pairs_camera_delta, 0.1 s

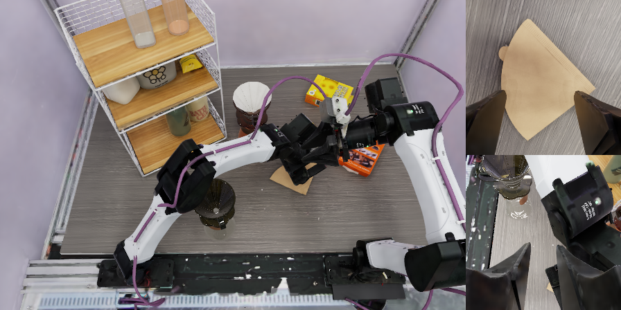R 163 -7 755, -92 17 34, 0 -89 46, 30. L 199 41 1019, 55 26 80, 33 81 -49, 72. Camera 958, -4 -50 -87

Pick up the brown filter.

R: position x=+0 y=+0 z=+0 grip=+1 | L: position x=-4 y=-10 z=+3 rotation rx=-0.9 ry=+0.6 rz=-0.2
